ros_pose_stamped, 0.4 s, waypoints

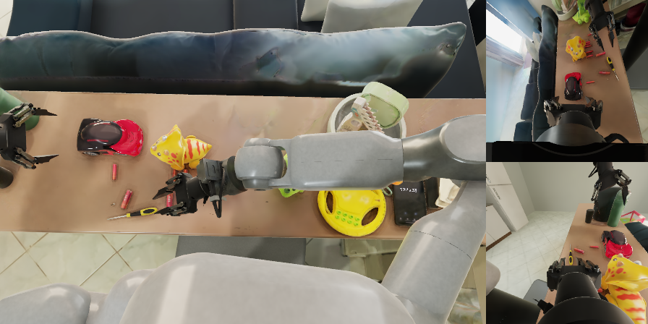R 220 201 70, -27 75 -61, 95 32 -3, 36. L 334 433 163, 41 -30 -86, -91 -8 -40, 89. Camera 115 -18 892, 28 3 -96, 13 -99 0
right_pose: {position: {x: 0.2197, y: 0.2009, z: 0.0702}, orientation: {x: -0.528, y: -0.724, z: -0.248, w: 0.368}}
right_gripper: {position: 0.0359}
left_pose: {position: {x: 0.3337, y: 0.4333, z: 0.1629}, orientation: {x: -0.688, y: 0.676, z: -0.260, w: 0.035}}
left_gripper: {position: 0.0890}

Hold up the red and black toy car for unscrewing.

right_pose: {position: {x: 0.2334, y: 0.1712, z: 0.1208}, orientation: {x: -0.529, y: -0.723, z: -0.252, w: 0.365}}
right_gripper: {position: 0.0362}
left_pose: {position: {x: 0.3338, y: 0.4332, z: 0.1630}, orientation: {x: -0.688, y: 0.677, z: -0.260, w: 0.035}}
left_gripper: {position: 0.0894}
